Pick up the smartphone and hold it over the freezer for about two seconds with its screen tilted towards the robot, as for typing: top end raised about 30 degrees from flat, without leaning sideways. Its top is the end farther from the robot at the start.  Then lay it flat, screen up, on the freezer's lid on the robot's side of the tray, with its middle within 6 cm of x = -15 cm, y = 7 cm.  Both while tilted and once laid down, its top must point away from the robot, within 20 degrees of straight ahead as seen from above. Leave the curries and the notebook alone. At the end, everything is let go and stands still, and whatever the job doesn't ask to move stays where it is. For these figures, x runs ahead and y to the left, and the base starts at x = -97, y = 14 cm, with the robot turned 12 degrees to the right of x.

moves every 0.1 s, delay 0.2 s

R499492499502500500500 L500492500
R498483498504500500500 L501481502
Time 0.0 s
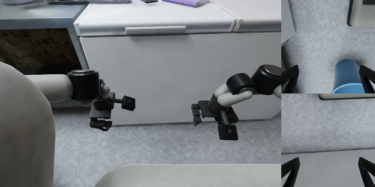C546 R561616320499600499400499503089e620555260 L467613325497600504502504400089e415526268

R496471496509499500500e507413499 L501468501
R497465494513499499500e497382492 L498458503
R505452499519500496500e486387476 L497455505e506466486
R505442508524501497500e479410461 L498457504e508466485
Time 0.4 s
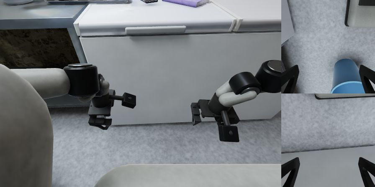C546 R558612318496600502400496504089e622545260 L468609324498600502502502400089e415524267

R498443502522500498500e478432454 L500457505
R498443503522499498500e479448450 L501458505
R498453505517499498500e484467460 L499469502
R499465506512499498500e490482473 L500478502
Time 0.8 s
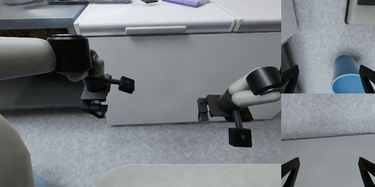C546 R559597314499598521400498504089e617513250 L467591325497600503503503400089e417512262

R501482508507500499500 L500489500e505489493
R499495503 L501493500e505491495
L501494503
L504496504
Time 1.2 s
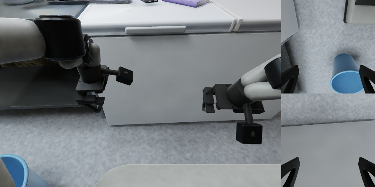C546 R559586316501594533400499504089e613505240 L466585325497600502504502400089e418508258

L503497502
L503497502
L502497502
L502497502
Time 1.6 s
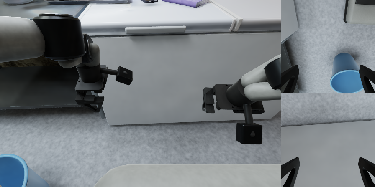C546 R559586316501594533400500504089e613505240 L466584325497600503504503400089e418507258

L501498501
hold
hold
R500493500e500493500 L500493500e500493500
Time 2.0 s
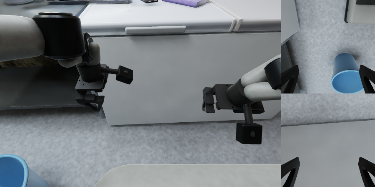C546 R559586316501594534400500504089e613505240 L467584325497600503503503400089e418506258

R500486500e500486500 L500486500e500486500
R500480500e500481500 L500481500e500481500
R500478500e500479500 L500479500e500479500
R500478500e500479501 L500479500e500479500
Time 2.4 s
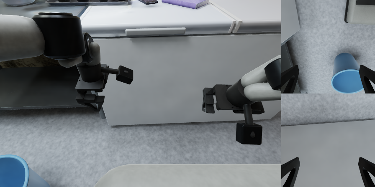C546 R559586316501594534400499504089e613505240 L467584325497600504503504400089e418507258

R501478501e500479501 L500478500e500478500
R501478501e500479501 L500479500e500478500
R501479500e500479501 L499479500e500479500
R501479500e500479501 L499479500e500479500
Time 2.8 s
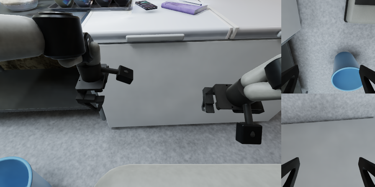C546 R558586316500594534400499503089e613505240 L466584324497600504504504400089e418507257

R501479500e500479501 L499480499e500479500
R501479500e500479501 L499479499e500479500
R501479500e500478501 L499480499e500479500
R501479500e500478501 L499479500e500479500
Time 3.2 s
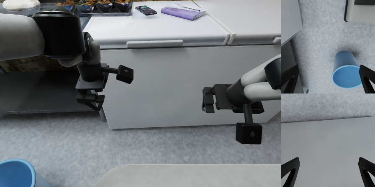C546 R558583314501594534400499503089e613502238 L467580323497600504503504400089e419503256

R500479500e500479501 L498479500e500479500
R500479500e500479501 L498479500e500479500
R501479500e500479500 L498480500e500479500
R500479500e500479501 L498479500e500479500
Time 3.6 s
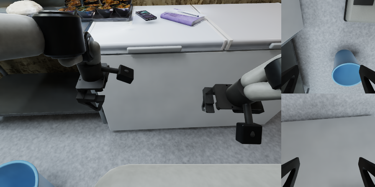C546 R557587314500594534400499503089e612506239 L466584323497600504503504400089e418508255

R500479500e500479501 L498480499e500479500
R501479500e500479500 L499480499e500479500
R501479500e500479500 L499480500e500479500
R500479500e500479501 L498480500e500479500
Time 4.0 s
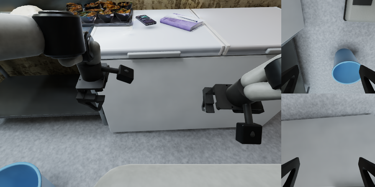C546 R558585317500594534400499503089e613504241 L467582325497600504503504400089e419506258

R501479500e500478501 L499480499e500479500
R501478500e500478500 L499480499e500479500
R500478500e500478501 L498480499e500479500
R500479500e500479501 L499480499e500479500
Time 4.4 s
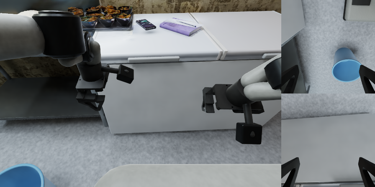C547 R557587316500594534400499503089e612506240 L465584324497600504503504400089e417508256

R500479500e500479501 L498480499e500479500
R501479501e500478501 L498480500e499479501
R501479499e501476502 L498482498e499478502
R501482499e500480502 L498484498e499481501
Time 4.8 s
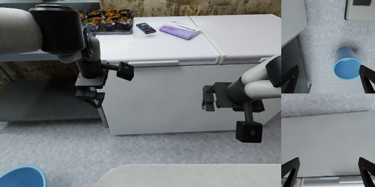C546 R554582314500594535400499502089e610502238 L463578322497600505504506400089e416503253

R501490499e500488501 L498490499e500489500
R501495500e500494501 L498496499e499495501
Re501496502 L498501498e499498502
Re501496502 L498502498e499498502
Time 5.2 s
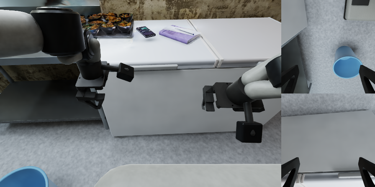C546 R559586314500594535400499502089e614506238 L468583323497600505503505400089e420507254

Re500496503 L498501498e499498502
L499501498
L499501498
L499501498
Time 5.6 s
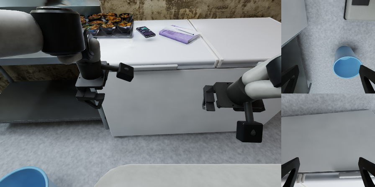C546 R559586314500594535400499503089e614506237 L468583323497600505503505400089e420507254

hold
hold
hold
B505501500
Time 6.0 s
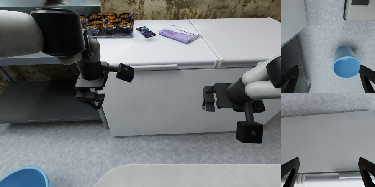C546 R559586314500594535400499503089e614506237 L468583322497600505503505400089e420507254

B510503500
B515504500
B518505500
B518505500
B518505500
B518505500
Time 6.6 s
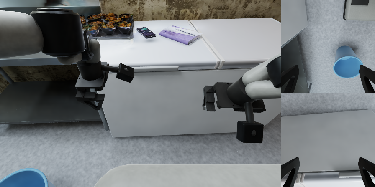C546 R559583316501594535400499504089e614503239 L468581325497600505503505400089e420505257

B518505500
B519505500
B519505500
B519505500
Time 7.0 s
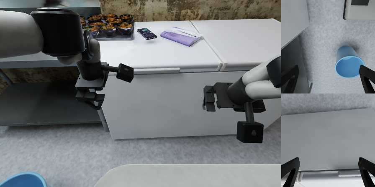C545 R557584318501594535400499503089e612503241 L465581327497600505503505400089e418505258

B518505500
B518505500
B518505500
B518505500
